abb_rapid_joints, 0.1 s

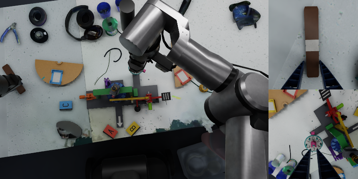R joints -75 -36 55 -71 -71 92 80, 454 -95 185, 1 2 -100, -85 52 0, 15. L joints -52 53 -64 -40 -98 -48 -120, 456 459 15, 21 12 -97, 52 -86 0, 36. Camera 241 -57 859, 17 -2 -99, -11 -99 0
T_ROB_R: MoveAbsJ [-75.3,-36.1,55.1,-70.9,-71.1,91.9,79.9], vmax, fine, tool0;
T_ROB_R: g_MoveTo 14.8;
T_ROB_L: MoveAbsJ [-51.9,52.5,-64.0,-40.2,-98.0,-48.1,-120.4], vmax, fine, tool0;
T_ROB_L: g_MoveTo 36.1;

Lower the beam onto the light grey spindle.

T_ROB_R: g_MoveTo 13.6;
T_ROB_L: MoveAbsJ [-51.9,52.5,-63.9,-40.1,-98.0,-48.1,-120.3], vmax, fine, tool0;
T_ROB_L: g_MoveTo 35.0;
